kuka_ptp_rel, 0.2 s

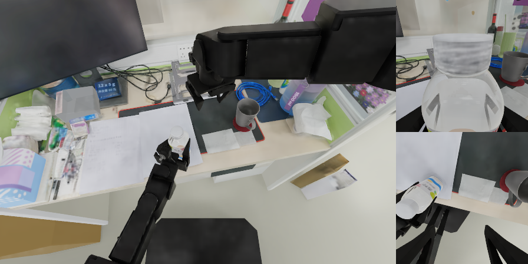R joints -76 14 96 -92 -89 -52 74, 543 -5 241, -2 2 -100, 45 -89 -3, 64. L joints -11 -3 -15 84 -1 -3 18, 496 85 107, 95 -31 1, -31 -95 1, 55. Torso joints 20. Base. Camera 220 24 629, 50 0 -86, 0 -100 0

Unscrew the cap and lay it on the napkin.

R: PTP_REL {A1 -1.60, A2 -4.08, A3 1.24, A4 -0.97, A5 -1.38, A6 -4.90, A7 -1.02}
R: GRIP(66.1)
L: GRIP(15.1)
